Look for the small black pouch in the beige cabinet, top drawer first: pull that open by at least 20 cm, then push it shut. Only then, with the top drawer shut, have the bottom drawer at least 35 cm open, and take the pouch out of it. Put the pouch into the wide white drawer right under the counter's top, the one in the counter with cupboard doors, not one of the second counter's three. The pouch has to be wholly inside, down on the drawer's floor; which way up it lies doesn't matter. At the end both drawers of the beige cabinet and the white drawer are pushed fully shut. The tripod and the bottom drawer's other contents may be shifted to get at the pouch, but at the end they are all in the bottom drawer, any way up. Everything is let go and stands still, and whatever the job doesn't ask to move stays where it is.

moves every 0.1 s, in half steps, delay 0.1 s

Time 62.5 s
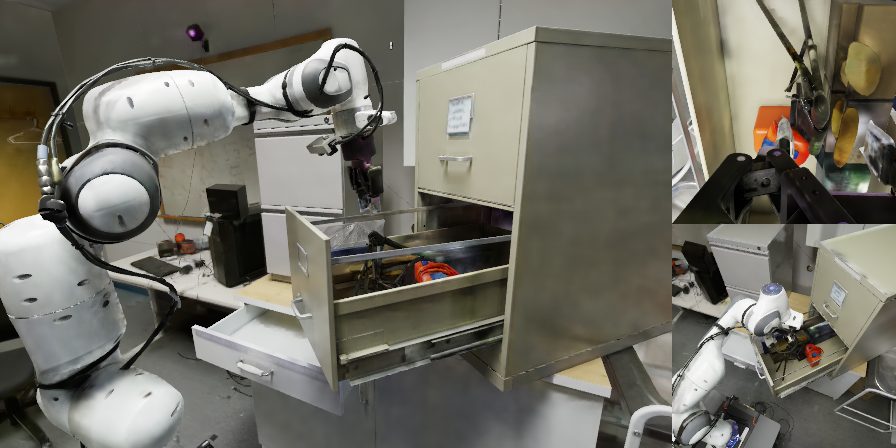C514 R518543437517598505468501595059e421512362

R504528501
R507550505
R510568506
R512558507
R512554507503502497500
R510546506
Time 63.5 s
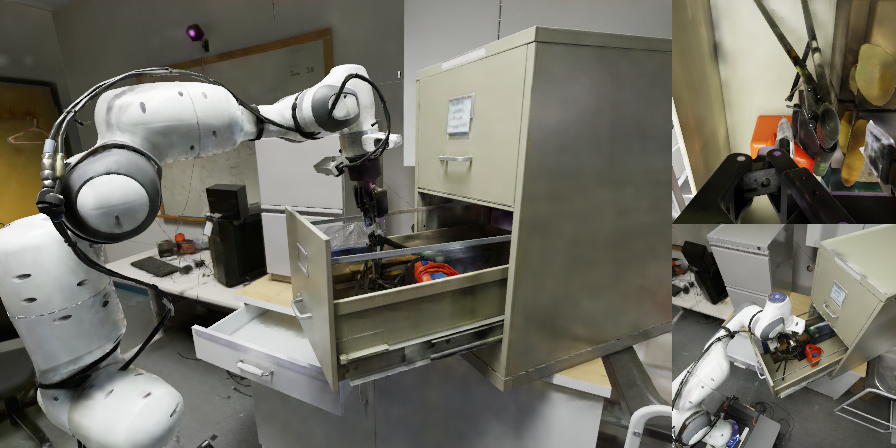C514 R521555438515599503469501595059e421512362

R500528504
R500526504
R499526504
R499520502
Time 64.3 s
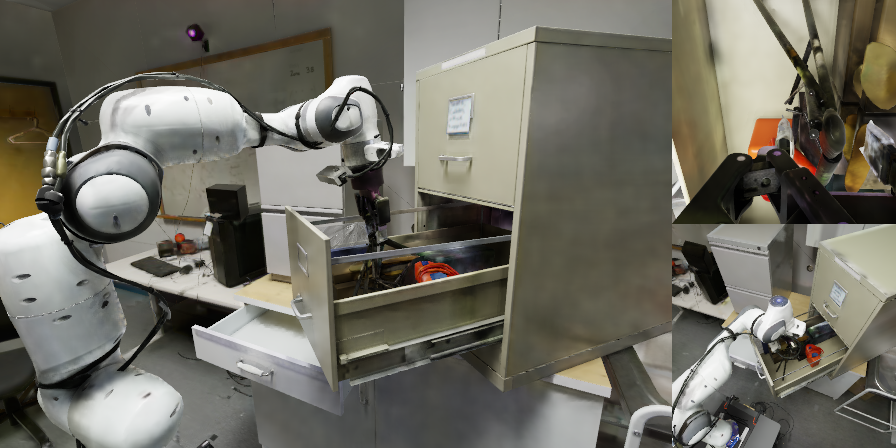C514 R522559438515599504469501595059e421512362

R494506500
R492506499
R494504500
R495502502
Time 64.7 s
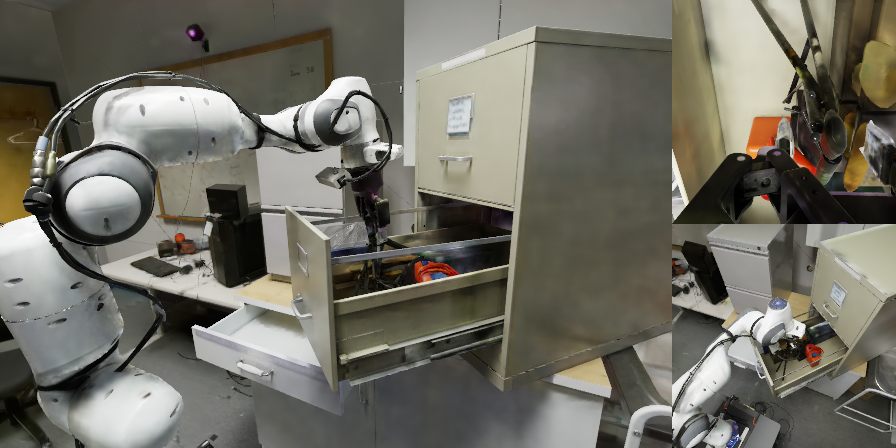C514 R521560438516598507469499595059e420512360

hold
hold
R504500500
R506500496
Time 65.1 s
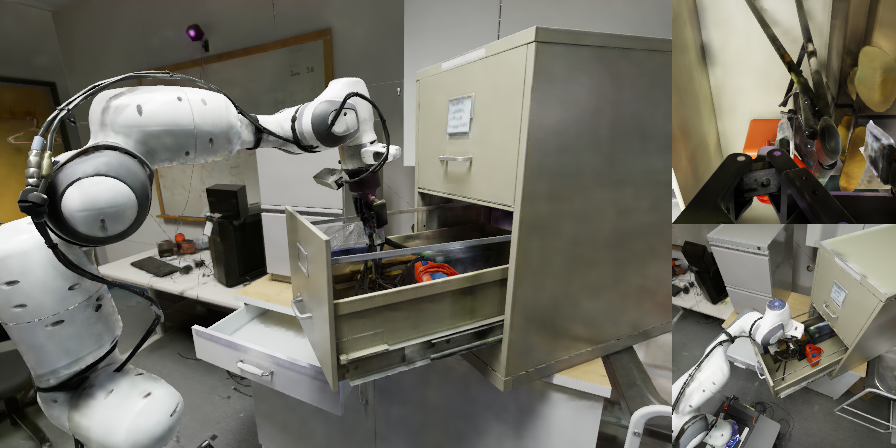C514 R520560439516598507469499595059e420512359

R506500496
R505500498
hold
hold
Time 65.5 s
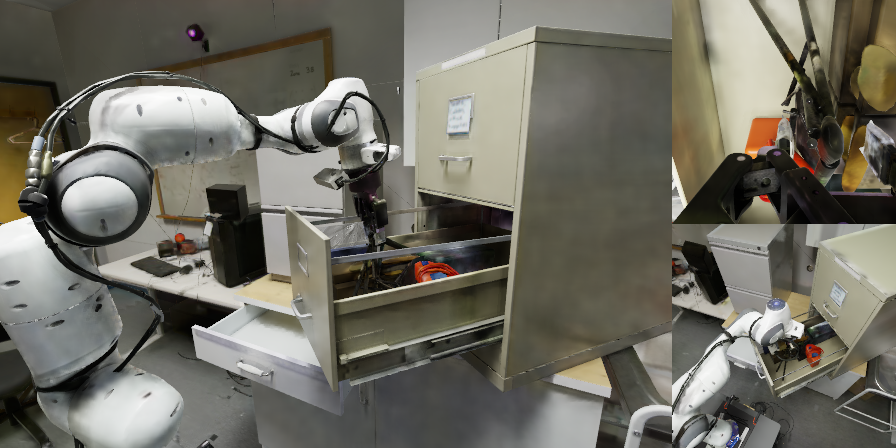C514 R521560438517598506469500595059e420512359

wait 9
R502498501500500500460
R502498501500500500460
R502498501500500500460
R502498501500500500460
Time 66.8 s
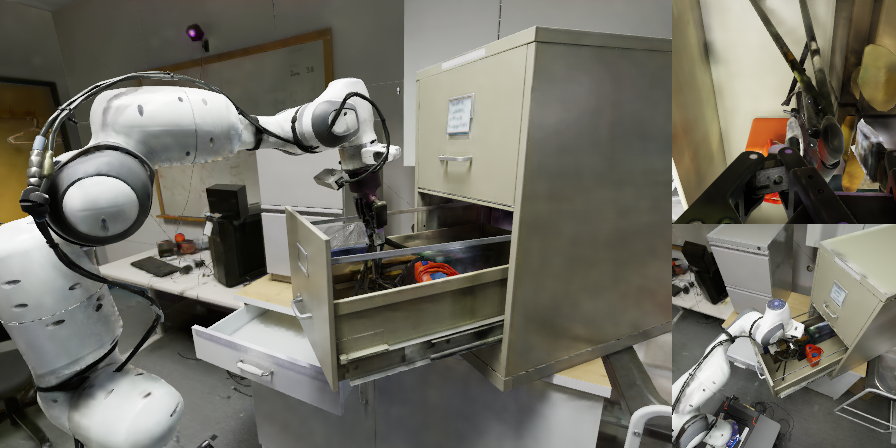C514 R521560438517598506469500595042e420512359

R502498501499500502463
R501500498499500502469
R501500498499500502469
R499500497499500502469
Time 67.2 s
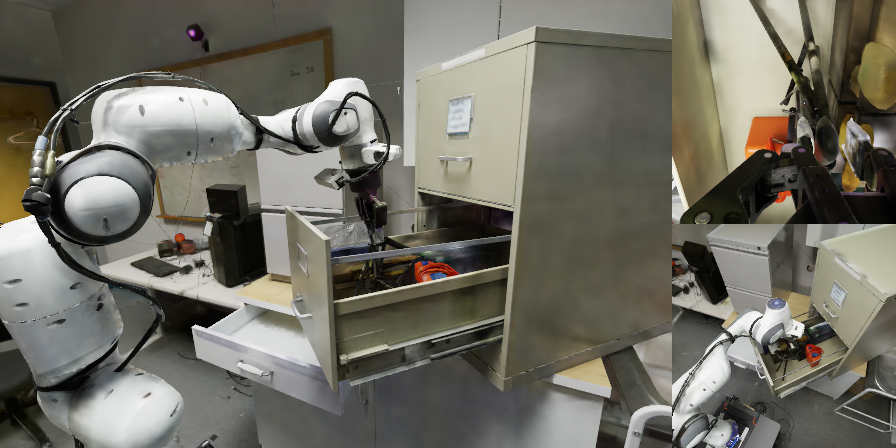C514 R521560439517598506469500595032e420512360

hold
R497500497
R496500499
R496500499
R481490493
R467482487499498502490
R452480479500486500490
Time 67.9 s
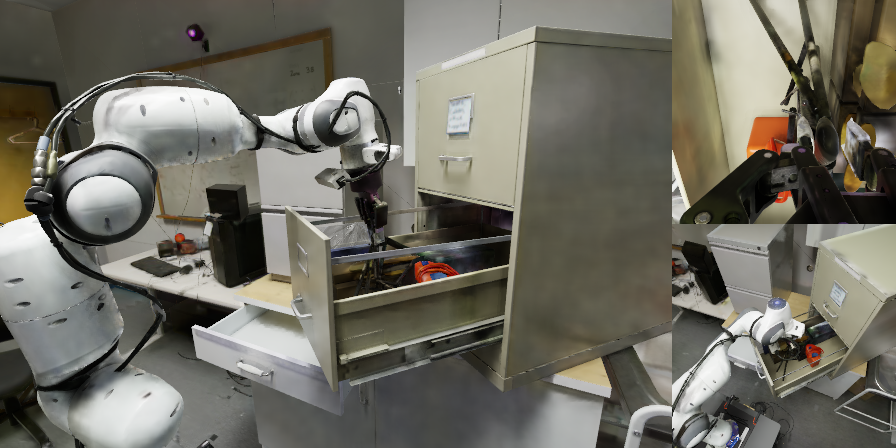C514 R521560438516599505469501595032e420512359

R442476473503474499490
R439480465503460497490
R437488458503454497490
R447494464503462497490
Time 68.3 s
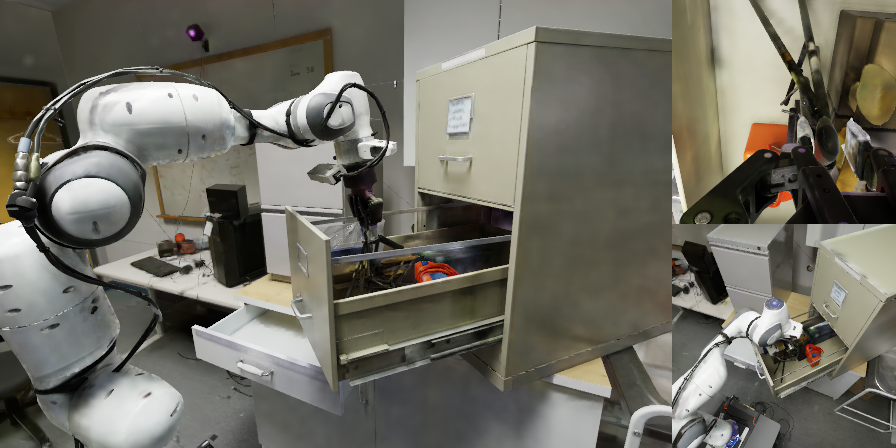C514 R516557435514599506460500592032e418511356

R452500468501464496490
R456504474501466496490
R460506476501466496490
R465506480501472496490
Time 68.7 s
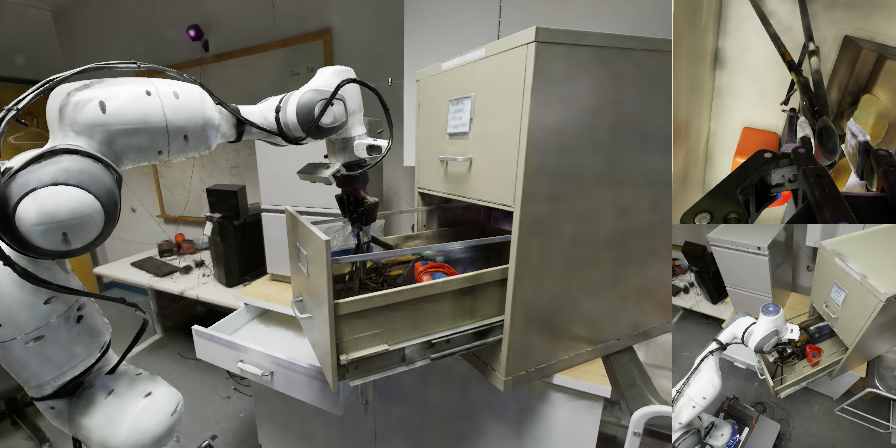C514 R512557431513599509446499584032e415511349

R471510482501476496490
R474512485501480496490
R475516486500482496490
R478518489500482494490
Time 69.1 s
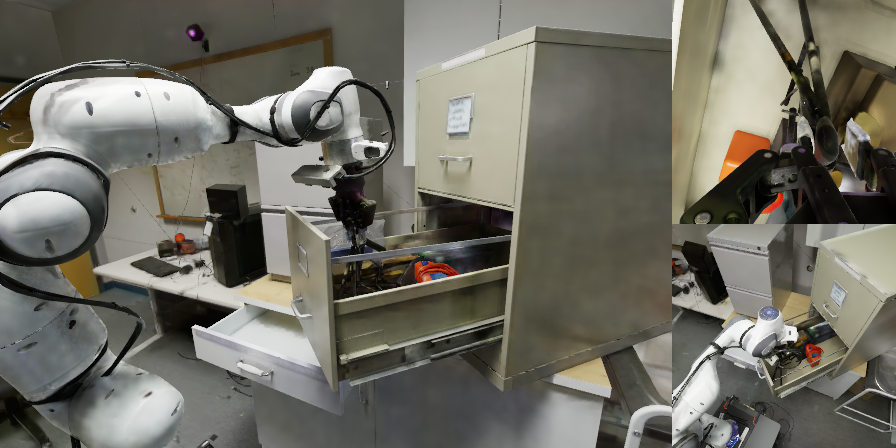C514 R509558428511599510439499579032e414512346

R480516490502484494490
R485510494502488494490
R490506498505490493490
R493502502505492493490
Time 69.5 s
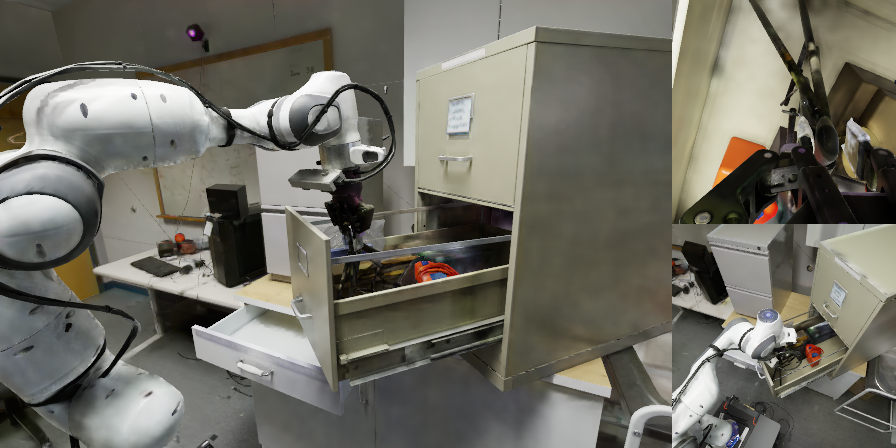C514 R507560427510599509435500576032e413512344

R493502502505492493490
R495502502505492493490
R495502502505494493490
R495502502505494493490
